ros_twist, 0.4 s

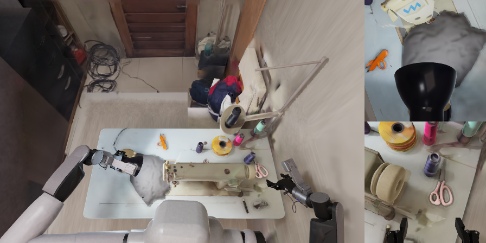R 261 -439 233, 54 17 -83, 35 -94 3, 70. L 355 304 220, 22 -21 -95, -89 35 -29, 51. Camera 38 15 1215, 48 -1 -88, 0 -100 1

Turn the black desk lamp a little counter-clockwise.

right_twist: {linear: {x: 0.000, y: 0.000, z: 0.000}, angular: {x: 0.00, y: 0.00, z: 0.00}}
right_gripper: {position: 0.070}
left_twist: {linear: {x: 0.007, y: -0.015, z: 0.000}, angular: {x: 0.02, y: 0.00, z: 0.26}}
left_gripper: {position: 0.010}
